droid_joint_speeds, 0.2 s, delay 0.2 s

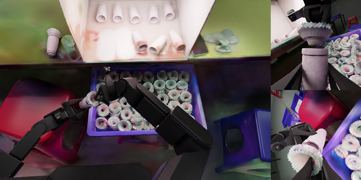R joints -41 33 54 -92 -93 -10 61, 432 -54 -15, 0 75 -67, 42 -61 -68, 17. L joints 16 -20 -37 78 -6 -23 31, 428 5 -60, 44 -89 12, -79 -45 -42, 46. Camera 107 -176 750, 42 -5 -91, -5 -100 3

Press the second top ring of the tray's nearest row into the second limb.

[0.01, -0.05, 0.03, 0.08, 0.03, 0.06, -0.02, 1.00, 0.01, 0.00, 0.00, 0.00, 0.03, -0.03, -0.01, 0.99]
